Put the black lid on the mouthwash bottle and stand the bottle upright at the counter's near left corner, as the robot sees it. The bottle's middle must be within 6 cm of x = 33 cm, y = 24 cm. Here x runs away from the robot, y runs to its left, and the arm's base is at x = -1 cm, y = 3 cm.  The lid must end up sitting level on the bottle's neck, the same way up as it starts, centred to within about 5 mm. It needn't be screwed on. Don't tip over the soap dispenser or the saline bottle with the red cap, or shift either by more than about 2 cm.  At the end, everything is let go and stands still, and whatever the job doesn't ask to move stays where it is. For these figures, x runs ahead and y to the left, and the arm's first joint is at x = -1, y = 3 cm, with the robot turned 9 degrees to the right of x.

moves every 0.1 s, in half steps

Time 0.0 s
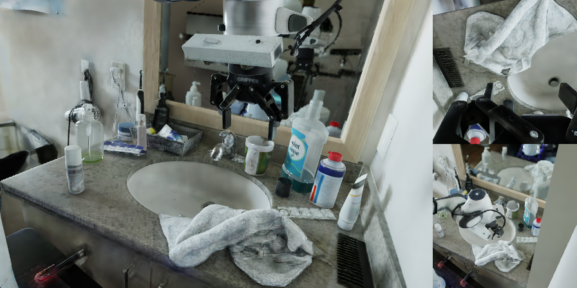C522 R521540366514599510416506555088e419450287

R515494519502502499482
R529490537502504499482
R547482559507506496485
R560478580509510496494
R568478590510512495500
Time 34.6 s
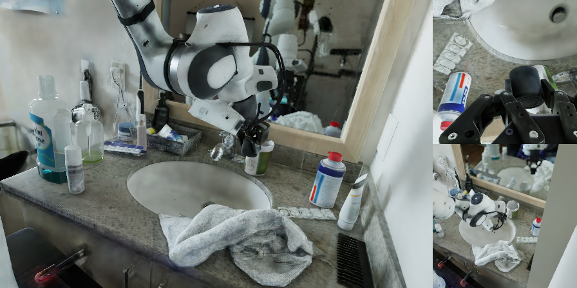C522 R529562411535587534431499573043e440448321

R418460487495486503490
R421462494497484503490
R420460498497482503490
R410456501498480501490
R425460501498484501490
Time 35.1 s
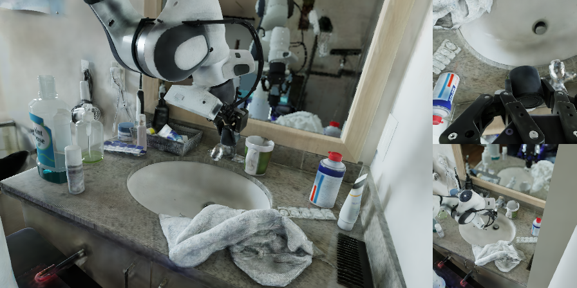C522 R515556411532588535426500567043e427446313

R423456501498484501490
R419454499499482504490
R410450503499480504490
R424456503499482502490
R422454502499480502490
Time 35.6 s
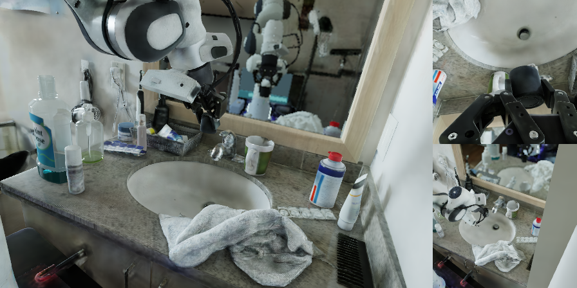C522 R503550411530588537421501561043e418447304

R418454501499480502490
R410450503499478504490
R422456502499480504490
R420454502499480502490
R416452503499478502490
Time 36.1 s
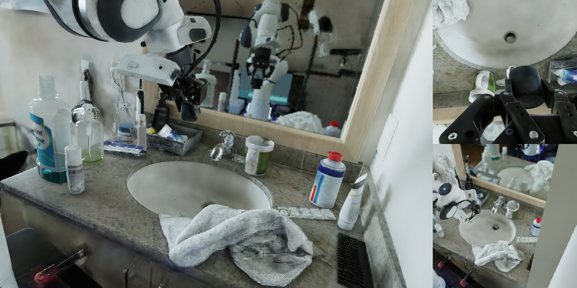C522 R488542411526588539415501553043e410450293

R407450504501476502490
R421456506501480502490
R417454505501480502490
R415452505499478504490
R405448506499476504490
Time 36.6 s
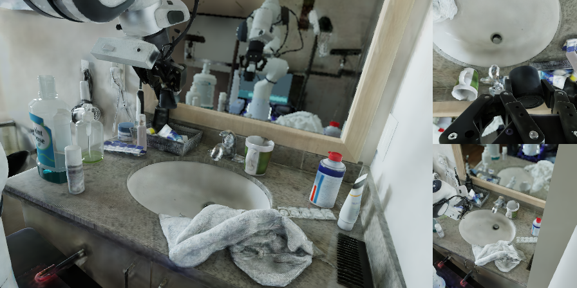C522 R475536411522588542411501545043e405454283

R419454508499480502490
R414452509499480502490
R412450510499480502490
R401448511499478504490
R415452513501482504490
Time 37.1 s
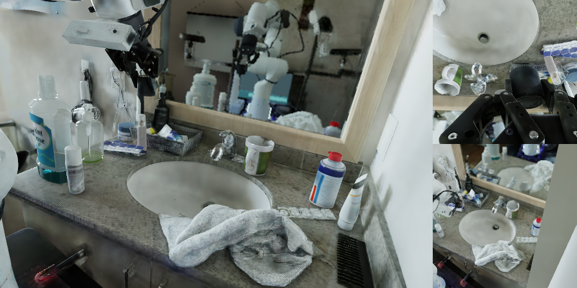C522 R461530411519588544407502536043e403459274

R411448514501482504490
R407448513499482504490
R396446514499482504490
R408452515499484504490
R402456513498486506490
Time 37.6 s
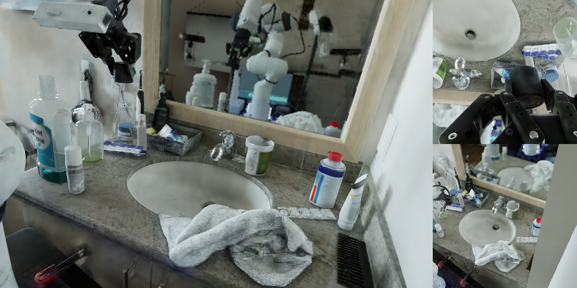C522 R449524411516588545404502528043e403462268

R399460512498486506490
R388460513498486506490
R402464513498488506490
R399468510498490506490
R393474509498490506490
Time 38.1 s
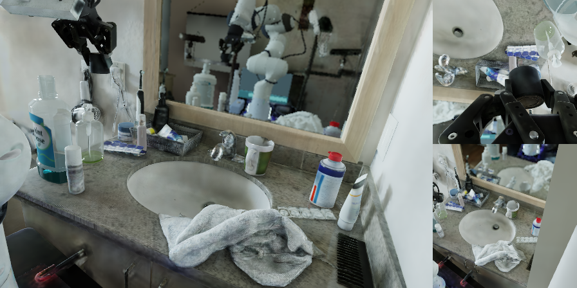C522 R434520412512588547402502522043e404465264

R383476510498490506490
R397478510498490506490
R398482508496492505490
R402486507496494505490
R403488505496496505490
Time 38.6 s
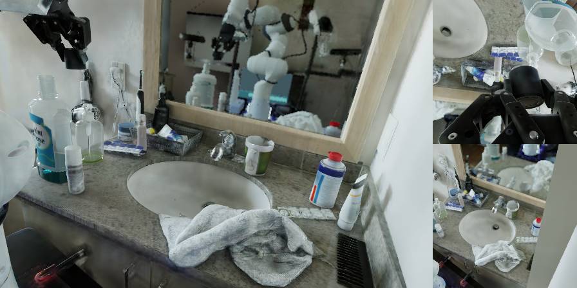C522 R420520412511587547402502519043e404466262

R408490507496496505490
R419490506496496505490
R436488504496496505490
R443488504496496507490
R444488505496496507490
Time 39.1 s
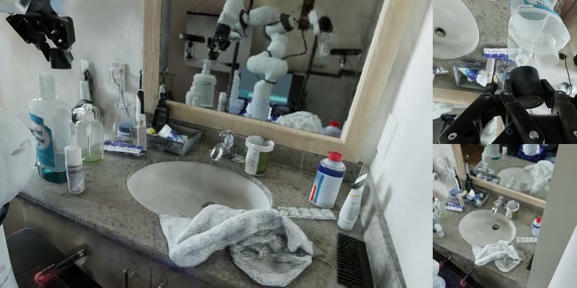C522 R412521412512587547402503519043e404467261

R444488505496496507490
R442490506496496505490
R442490506496496505490
R442490506496496507490
R444490505496496507490
